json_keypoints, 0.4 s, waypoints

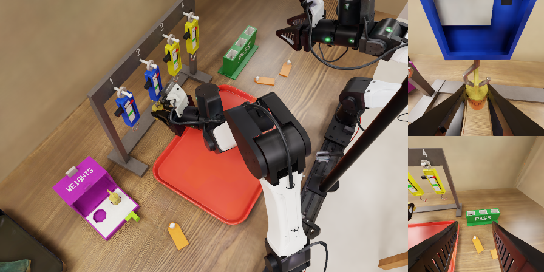R 263 -278 245, 93 -11 -35, -12 -99 1, 57. L 473 57 111, 96 11 -25, 11 -99 2, 32. Camera 110 415 794, 26 -44 -86, -86 -51 0
{"right": {"points": [151.2, -264.0, 286.9, 267.5, -239.5, 245.0, 258.4, -315.9, 245.5]}, "left": {"points": [357.5, 44.3, 140.9, 476.1, 30.8, 111.9, 470.2, 82.9, 111.0]}}

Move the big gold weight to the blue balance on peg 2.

{"right": {"points": [151.3, -264.1, 286.6, 267.7, -239.2, 244.9, 258.4, -316.2, 245.3]}, "left": {"points": [354.8, 42.4, 107.7, 472.0, 29.2, 74.6, 467.3, 77.8, 74.7]}}
